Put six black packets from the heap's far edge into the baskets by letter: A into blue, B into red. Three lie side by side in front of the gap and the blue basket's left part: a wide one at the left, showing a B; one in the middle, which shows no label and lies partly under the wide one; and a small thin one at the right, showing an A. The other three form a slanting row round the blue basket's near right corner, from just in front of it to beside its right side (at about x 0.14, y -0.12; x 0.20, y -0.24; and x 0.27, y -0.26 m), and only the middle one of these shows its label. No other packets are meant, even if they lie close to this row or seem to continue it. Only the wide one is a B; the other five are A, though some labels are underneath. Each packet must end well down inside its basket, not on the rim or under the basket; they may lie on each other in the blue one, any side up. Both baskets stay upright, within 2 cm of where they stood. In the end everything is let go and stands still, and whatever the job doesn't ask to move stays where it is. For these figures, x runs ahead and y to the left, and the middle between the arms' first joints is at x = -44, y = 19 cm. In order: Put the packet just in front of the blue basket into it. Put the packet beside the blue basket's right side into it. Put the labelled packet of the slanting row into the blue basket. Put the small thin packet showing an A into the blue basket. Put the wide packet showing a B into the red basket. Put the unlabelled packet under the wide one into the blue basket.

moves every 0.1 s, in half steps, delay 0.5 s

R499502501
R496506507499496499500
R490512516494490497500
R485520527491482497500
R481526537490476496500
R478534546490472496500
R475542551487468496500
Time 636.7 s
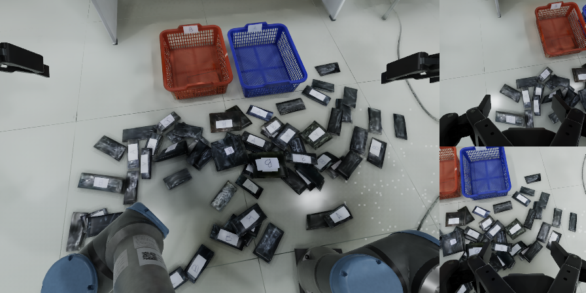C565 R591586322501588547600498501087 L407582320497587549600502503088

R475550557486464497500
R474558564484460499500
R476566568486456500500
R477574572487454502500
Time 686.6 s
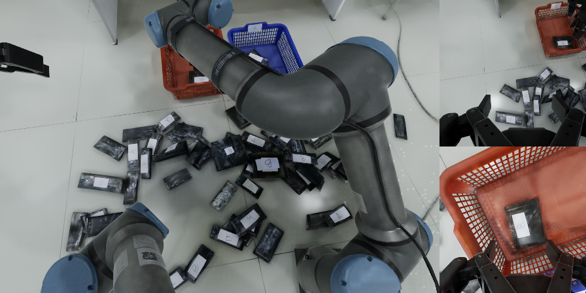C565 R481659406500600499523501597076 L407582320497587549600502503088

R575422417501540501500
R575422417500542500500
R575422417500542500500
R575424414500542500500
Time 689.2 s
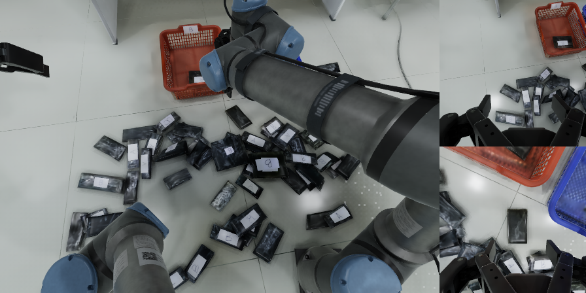C565 R516658368500600500582500557076 L407582320497587549600502503088

hold
hold
hold
hold
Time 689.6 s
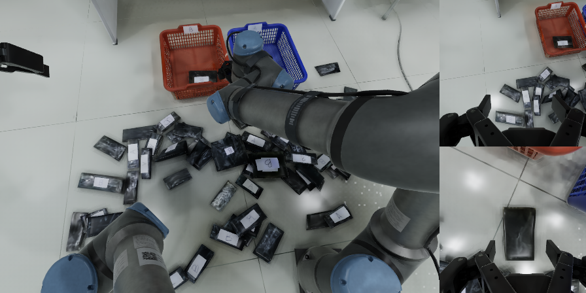C565 R519681365500600500582500557076 L407582320497587549600502503088

R499510501
R499524501500498500500
R500522500
R501524499
R501524499
R501522499
R501520499
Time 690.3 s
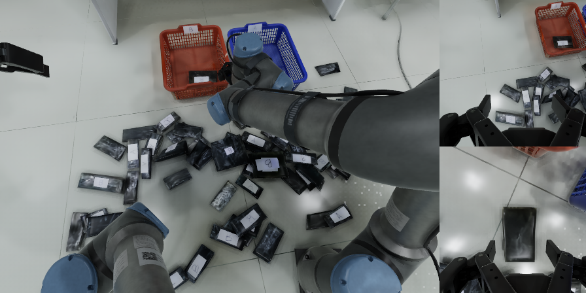C565 R519682365500600500582500557076 L407582320497587549600502503088

R501520499
R501520499
R501512499
R501506499500500500460
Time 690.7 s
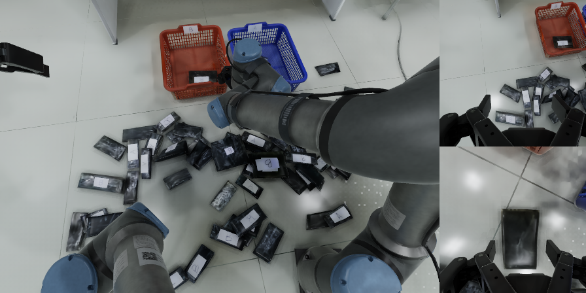C565 R518687365500600500582500558076 L407582320497587549600502503088

R501504499500500500460
R501502499500500500460
R501502499500500500460
R500502497500500500460
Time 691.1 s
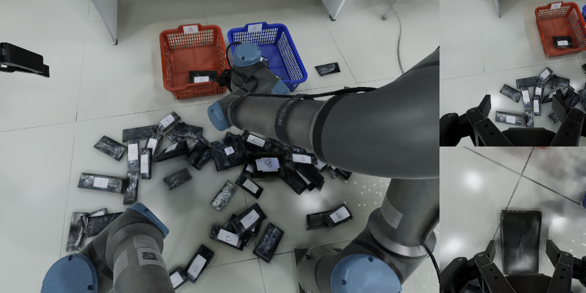C565 R518690365500600500582500558076 L407582320497587549600502503088

R500502497500500500460
R501502496500500500460
R503502497
R503502497
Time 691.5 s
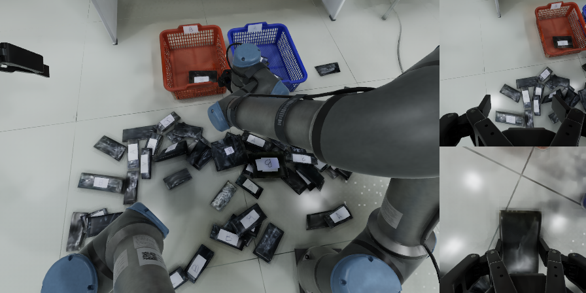C565 R518690365500600500582500558054 L407582320497587549600502503088

R503502497
R501502496
R501502496
R500502497
